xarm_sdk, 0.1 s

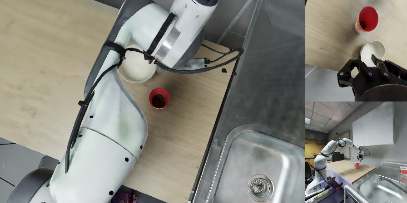R 674 -64 125, -16 21 -96, -43 87 26, 48. Camera 437 -127 869, 13 4 -99, 33 -95 0
arm.set_servo_cartesian([673.9, -64.3, 125.5, 164.9, -3.0, -152.9])
arm.set_gripper_position(465)

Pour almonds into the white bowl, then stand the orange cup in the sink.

arm.set_servo_cartesian([662.7, -74.0, 132.0, 169.7, -12.7, -147.7])
arm.set_gripper_position(535)
